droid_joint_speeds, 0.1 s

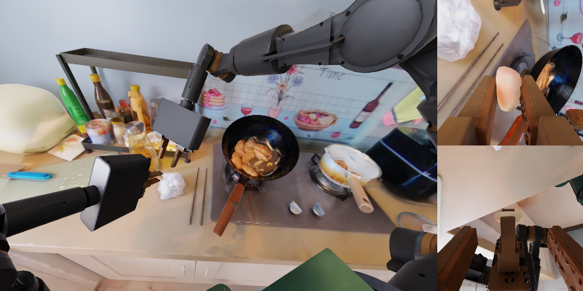R joints 54 110 83 57 46 87 56, 489 -38 205, -29 44 -85, -83 -55 0, 42. L joints -121 -123 151 -132 11 109 -90, 468 -1 164, 48 -70 -52, 30 -43 85, 12. Base. Head -24 42. Camera 183 -20 513, 67 -37 -64, -39 -91 12

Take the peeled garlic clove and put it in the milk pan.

[0.00, -0.01, 0.00, -0.01, 0.00, 0.01, 0.00, 0.41, 0.00, 0.02, 0.00, 0.00, -0.01, 0.00, -0.03, 0.91, 0.000, 0.000, 0.01, 0.00, 0.00]
